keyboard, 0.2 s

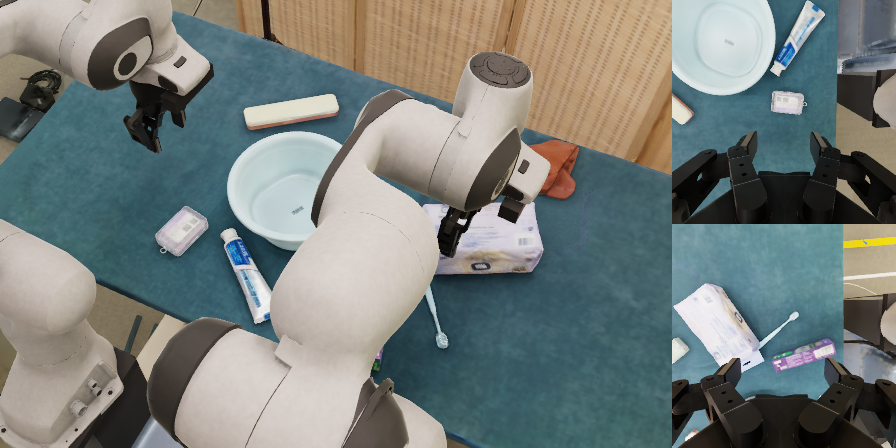R 186 946 643, 0 100 2, -50 2 -86, 85. L -270 956 838, -3 100 2, -51 0 -86, 55. Camera 1256, 0 82 57, 100 0 0

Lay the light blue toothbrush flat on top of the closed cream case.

R> d51 f18 w9 e4 L> d49 f18 s14 e5 x15
